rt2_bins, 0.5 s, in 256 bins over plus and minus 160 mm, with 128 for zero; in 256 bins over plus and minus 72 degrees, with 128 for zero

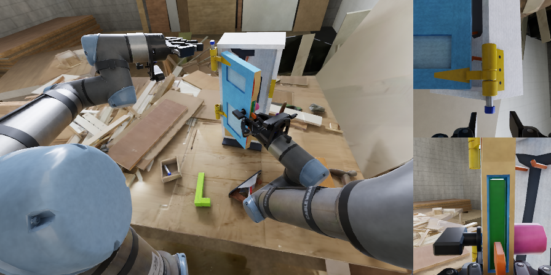R 581 -11 300, 79 61 1, 61 -79 0, 25. L 666 163 522, 59 -78 -21, 80 61 0, 40. Camera 73 6 734, 65 19 -74, 17 -98 -10

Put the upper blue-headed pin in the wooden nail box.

0 128 128 128 128 128 128 254 130 126 127 128 128 128 139
